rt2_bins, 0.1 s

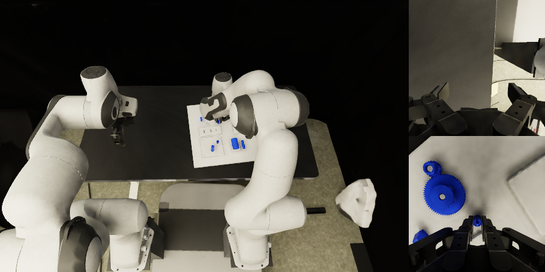R 558 -152 36, 0 0 -100, -49 -87 0, 12. L 324 250 297, -4 1 -100, -100 0 4, 85. Camera -182 -46 1140, 50 -2 -86, -3 -100 1

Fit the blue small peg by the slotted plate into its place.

0 127 134 135 128 128 134 255 128 128 128 128 128 128 0
